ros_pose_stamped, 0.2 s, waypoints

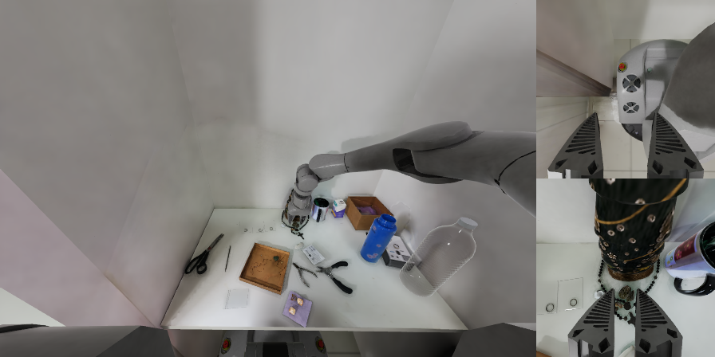R 473 -120 31, 27 0 -96, -2 -100 0, 47. L -53 224 -292, 18 0 -98, 0 -100 0, 119. Base. Camera -114 23 631, 87 0 -50, 0 -100 0
right_pose: {position: {x: 0.4735, y: -0.1195, z: 0.0312}, orientation: {x: 0.990, y: -0.011, z: 0.138, w: 0.001}}
right_gripper: {position: 0.0470}
left_pose: {position: {x: -0.0526, y: 0.2242, z: -0.2917}, orientation: {x: -0.996, y: -0.001, z: -0.090, w: 0.001}}
left_gripper: {position: 0.1191}
base: {forward: 0.0000, left: 0.0000, turn_left: 0.000}

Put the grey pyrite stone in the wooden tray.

right_pose: {position: {x: 0.4699, y: -0.1215, z: 0.0212}, orientation: {x: 0.991, y: -0.009, z: 0.135, w: 0.003}}
right_gripper: {position: 0.0480}
left_pose: {position: {x: -0.0528, y: 0.2241, z: -0.2918}, orientation: {x: -0.996, y: -0.001, z: -0.089, w: 0.001}}
